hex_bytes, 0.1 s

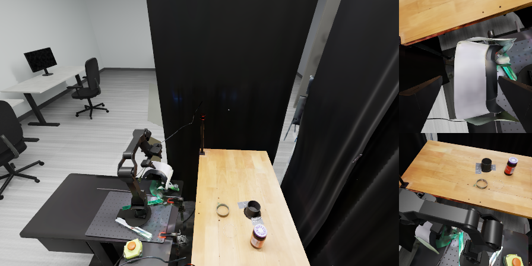R -271 839 890, 40 91 1, -28 14 -95, 86. Camera 1076, 0 56 83, 100 0 0

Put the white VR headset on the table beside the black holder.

8008008007FE7FD7F5001
